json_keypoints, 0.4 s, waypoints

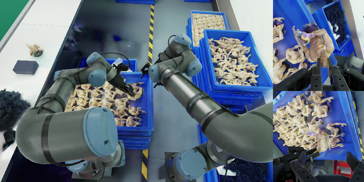R 416 -54 812, -21 46 -86, -41 -84 -35, 85. L 368 33 750, -21 -63 -75, -43 -63 65, 15. Camera -92 -14 1600, 50 2 -87, 5 -100 0
{"right": {"points": [442.1, -109.2, 914.8, 438.1, -9.6, 829.9, 394.9, -98.0, 793.2]}, "left": {"points": [392.8, 108.7, 839.5, 360.6, 21.8, 761.3, 375.7, 43.9, 738.4]}}

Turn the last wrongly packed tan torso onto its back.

{"right": {"points": [457.2, -148.3, 992.8, 460.0, -54.8, 900.5, 417.0, -147.3, 867.7]}, "left": {"points": [393.0, 108.5, 839.6, 363.9, 26.3, 756.6, 372.5, 38.8, 743.5]}}
